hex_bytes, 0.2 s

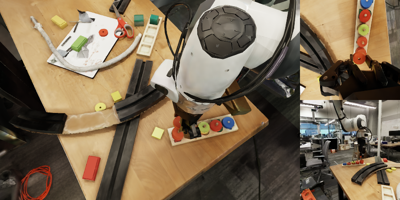R 82 515 195, -1 100 4, 24 4 -97, 37. Camera 606, -1 89 45, 100 1 0

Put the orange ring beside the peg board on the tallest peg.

8037FF7F7800800800FEB
